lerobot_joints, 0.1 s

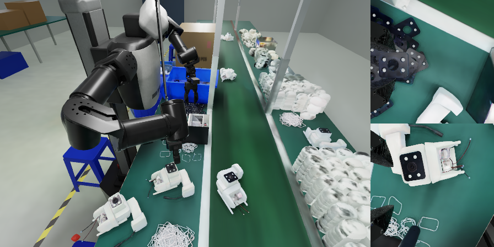R joints -28 -84 42 -127 50 -65 42, 224 -269 158, -4 23 -97, -36 90 22, 64. L joints -27 93 -60 -137 44 49 -19, 242 314 90, 7 -23 -97, -92 -40 3, 44. Camera 347 -840 819, -10 78 -62, 99 13 0
{"right_j1.pos": -27.5, "right_j2.pos": -84.5, "right_j3.pos": 41.5, "right_j4.pos": -127.3, "right_j5.pos": 49.6, "right_j6.pos": -65.2, "right_j7.pos": 42.3, "right_grip.pos": 69, "left_j1.pos": -27.4, "left_j2.pos": 93.1, "left_j3.pos": -59.6, "left_j4.pos": -137.3, "left_j5.pos": 44.0, "left_j6.pos": 48.9, "left_j7.pos": -19.2, "left_grip.pos": 48}

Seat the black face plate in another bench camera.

{"right_j1.pos": -27.6, "right_j2.pos": -85.4, "right_j3.pos": 40.9, "right_j4.pos": -126.3, "right_j5.pos": 49.4, "right_j6.pos": -64.6, "right_j7.pos": 38.6, "right_grip.pos": 70, "left_j1.pos": -27.5, "left_j2.pos": 95.8, "left_j3.pos": -59.9, "left_j4.pos": -136.9, "left_j5.pos": 45.7, "left_j6.pos": 44.1, "left_j7.pos": -19.9, "left_grip.pos": 41}
